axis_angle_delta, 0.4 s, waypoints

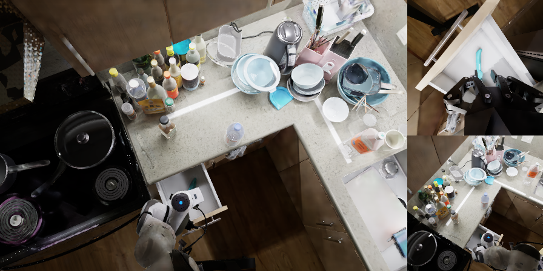R 478 85 -33, 2 1 -100, 43 90 1, 42. Camera 444 6 1464, 23 -2 -97, -7 -100 1

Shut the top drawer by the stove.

position: -2.0 0.0 4.0; rotation: -0.36 0.83 -0.43 1.8; gripper: 4.2
